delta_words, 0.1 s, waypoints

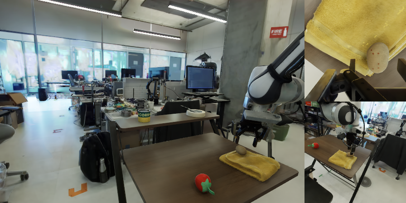R 436 295 632, -3 99 10, -96 -5 26, 69. Camera 366, 1 17 98, 100 -3 0

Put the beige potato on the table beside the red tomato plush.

R left 10 down 20 away 10 cw 4 open 1
